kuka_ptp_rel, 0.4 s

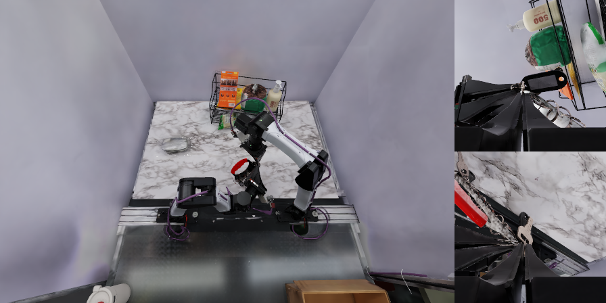R joints 46 106 110 -93 1 1, 212 -89 204, 0 1 -100, 70 -71 0, 3. L joints -87 112 40 76 -51 116, 176 -92 177, 81 -58 5, 26 29 -92, 1. Camera -162 59 956, 49 -1 -87, -1 -100 1

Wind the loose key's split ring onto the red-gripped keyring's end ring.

R: PTP_REL {A1 0.02, A2 0.02, A3 -0.06, A4 -0.04, A5 0.00, A6 0.02}
R: GRIP(0.0)
L: PTP_REL {A1 0.03, A2 0.08, A3 0.11, A4 -0.05, A5 0.03, A6 0.00}
L: GRIP(0.0)
